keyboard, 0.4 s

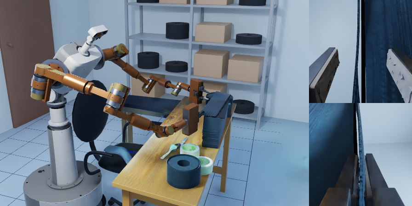R 265 682 1706, 67 -4 74, -1 -100 -5, 2. L 340 683 2008, 56 2 -83, -2 100 1, 36. Camera 875, 0 34 94, 100 0 0

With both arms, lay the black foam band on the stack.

R> a10 f2 w3 z34 L> a1 s1 x1
